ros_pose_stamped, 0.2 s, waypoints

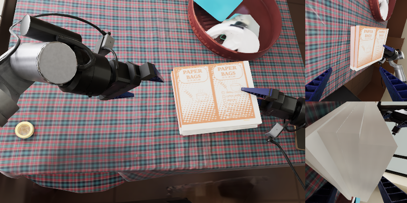R 369 -229 69, 35 88 -32, 1 34 94, 74. L 361 93 141, 13 -76 -64, 11 -63 77, 103. Camera 150 200 711, 28 -20 -94, -6 -98 19
right_pose: {position: {x: 0.3686, y: -0.2293, z: 0.0687}, orientation: {x: 0.106, y: 0.806, z: 0.564, w: 0.145}}
right_gripper: {position: 0.0736}
left_pose: {position: {x: 0.3610, y: 0.0930, z: 0.1409}, orientation: {x: 0.902, y: 0.078, z: 0.038, w: 0.422}}
left_gripper: {position: 0.1034}

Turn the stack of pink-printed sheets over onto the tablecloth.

right_pose: {position: {x: 0.3670, y: -0.2614, z: 0.0639}, orientation: {x: 0.098, y: 0.818, z: 0.547, w: 0.147}}
right_gripper: {position: 0.1032}
left_pose: {position: {x: 0.3614, y: 0.0928, z: 0.1410}, orientation: {x: 0.903, y: 0.078, z: 0.038, w: 0.421}}
